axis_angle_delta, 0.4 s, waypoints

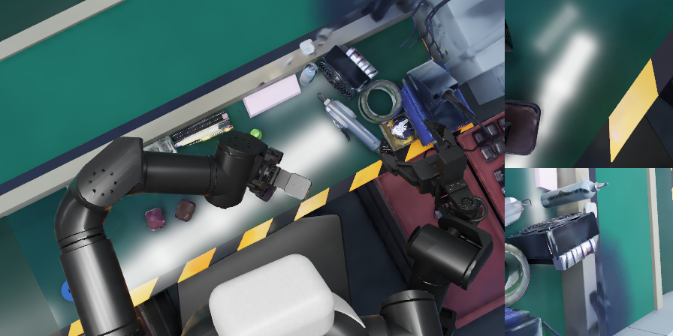R 377 -337 208, 78 22 -58, 27 -96 0, 92. L 310 -49 44, -9 -22 -97, -85 53 -4, 60. Camera 263 4 1422, 5 -1 -100, -11 -99 0

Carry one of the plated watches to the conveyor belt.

left position: -3.6 1.7 -0.3; rotation: 0.10 0.33 -0.94 7.5; gripper: 6.0
